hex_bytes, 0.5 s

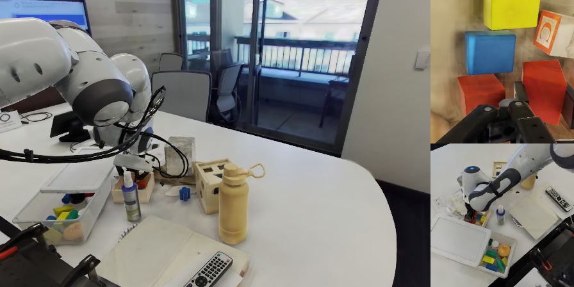R -352 611 897, -30 95 7, -95 -29 -6, 31. Camera 648, 0 44 90, 100 1 0

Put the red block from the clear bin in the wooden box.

8008047FD800800800FF7
